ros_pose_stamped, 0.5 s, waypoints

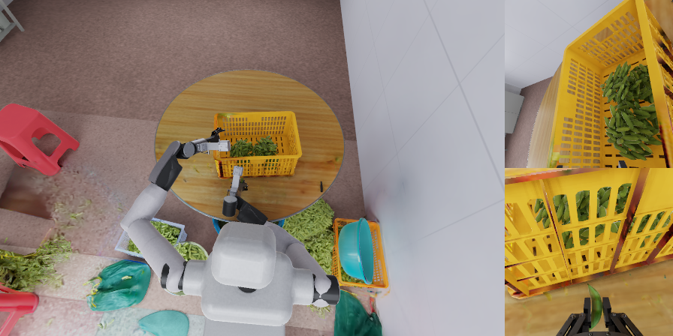R 528 82 74, 78 -11 -62, -13 -99 0, 14. L 648 180 279, 69 -49 -54, -68 -17 -72, 70. Camera -107 -1 1309, 51 2 -86, 9 -100 2
right_pose: {position: {x: 0.5282, y: 0.0816, z: 0.0735}, orientation: {x: 0.897, y: -0.060, z: 0.436, w: 0.031}}
right_gripper: {position: 0.0136}
left_pose: {position: {x: 0.6481, y: 0.1802, z: 0.2793}, orientation: {x: -0.601, y: 0.639, z: -0.471, w: 0.096}}
left_gripper: {position: 0.0700}

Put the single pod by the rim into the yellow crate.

right_pose: {position: {x: 0.5234, y: 0.0003, z: 0.2023}, orientation: {x: 0.923, y: 0.116, z: 0.364, w: -0.051}}
right_gripper: {position: 0.0101}
left_pose: {position: {x: 0.6482, y: 0.1802, z: 0.2792}, orientation: {x: -0.601, y: 0.639, z: -0.471, w: 0.095}}
left_gripper: {position: 0.0704}
